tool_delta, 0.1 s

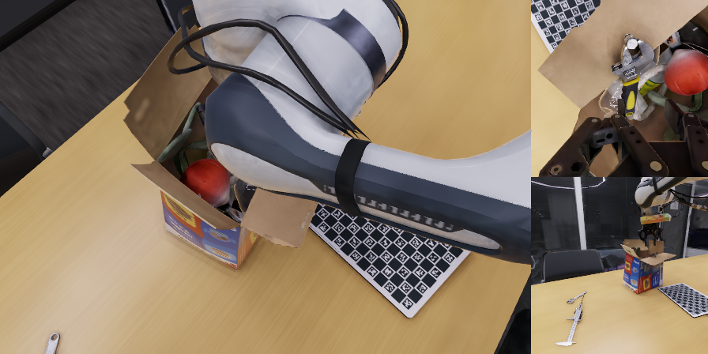R -14 520 400, 2 97 24, -91 11 -39, 49. Camera 815, 0 86 52, 100 0 0

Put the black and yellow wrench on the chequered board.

R472508503504500503499
